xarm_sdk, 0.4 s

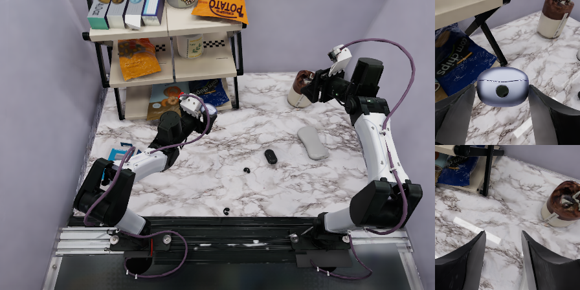R 421 -259 304, 81 47 -35, 48 -87 -7, 44. L 396 80 201, 80 -59 -3, -59 -80 4, 63. Camera -184 54 959, 50 -1 -86, -1 -100 1
right.set_servo_cartesian([420.9, -259.4, 304.0, -168.0, -68.9, 17.5])
right.set_gripper_position(363)
left.set_servo_cartesian([395.7, 79.7, 201.2, 124.7, -86.9, 18.9])
left.set_gripper_position(513)

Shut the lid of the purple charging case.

right.set_servo_cartesian([411.9, -259.4, 307.4, -156.9, -71.4, 7.5])
right.set_gripper_position(364)
left.set_servo_cartesian([372.1, 137.6, 176.2, 156.3, -81.2, -11.1])
left.set_gripper_position(179)
